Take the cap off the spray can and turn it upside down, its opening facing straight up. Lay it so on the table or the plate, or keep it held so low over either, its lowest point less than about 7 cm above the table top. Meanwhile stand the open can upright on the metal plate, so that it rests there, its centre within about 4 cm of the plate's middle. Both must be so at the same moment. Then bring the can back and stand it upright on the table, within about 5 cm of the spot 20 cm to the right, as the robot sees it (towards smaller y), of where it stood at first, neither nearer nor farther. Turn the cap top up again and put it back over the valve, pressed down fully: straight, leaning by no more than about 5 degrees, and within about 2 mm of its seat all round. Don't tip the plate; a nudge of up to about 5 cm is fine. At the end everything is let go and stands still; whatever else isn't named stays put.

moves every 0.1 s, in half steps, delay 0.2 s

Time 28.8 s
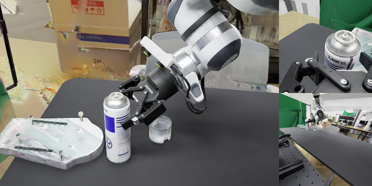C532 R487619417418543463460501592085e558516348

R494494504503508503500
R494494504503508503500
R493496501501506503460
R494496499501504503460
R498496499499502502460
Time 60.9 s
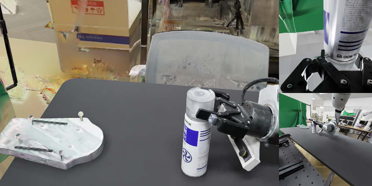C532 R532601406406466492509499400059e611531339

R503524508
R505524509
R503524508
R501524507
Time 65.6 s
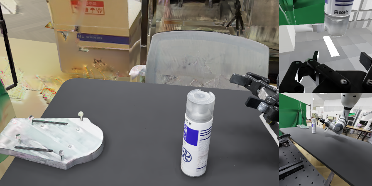C532 R553592408407465490510500401085e619532332

R501504503
R501504503
hold
hold
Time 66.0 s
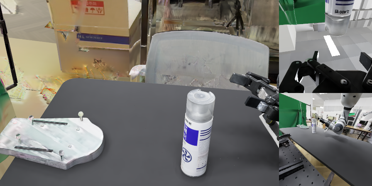C532 R553592409407464491510500400085e619532332

hold
hold
hold
hold
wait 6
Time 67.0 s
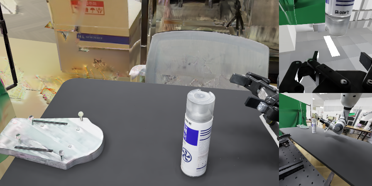C532 R553592409407465491509501400085e619532332

hold
hold
hold
hold
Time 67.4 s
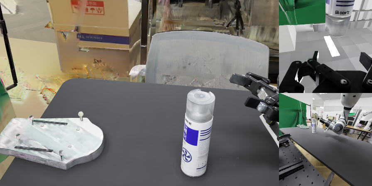C532 R553592409407465491509501400085e619532332

hold
hold
hold
hold
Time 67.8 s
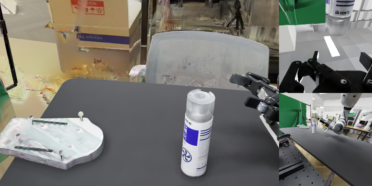C532 R553592409407465491509501400085e619532333

done
